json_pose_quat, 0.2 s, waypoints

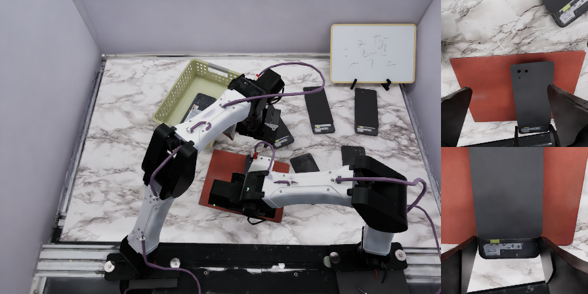R 157 -2 51, 53 -13 -84, -24 -97 0, 76. L 334 -6 108, 27 -10 -96, -30 -95 1, 92. Camera -155 76 940, 49 0 -87, -3 -100 -2
{"right": {"position": [0.157, -0.002, 0.051], "rotation": [0.036, 0.952, -0.118, 0.282], "gripper": 0.076}, "left": {"position": [0.334, -0.006, 0.108], "rotation": [0.029, 0.978, -0.148, 0.142], "gripper": 0.092}}

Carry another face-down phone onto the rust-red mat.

{"right": {"position": [0.164, 0.011, 0.052], "rotation": [0.039, 0.939, -0.121, 0.320], "gripper": 0.062}, "left": {"position": [0.330, -0.016, 0.084], "rotation": [0.023, 0.981, -0.133, 0.138]}}
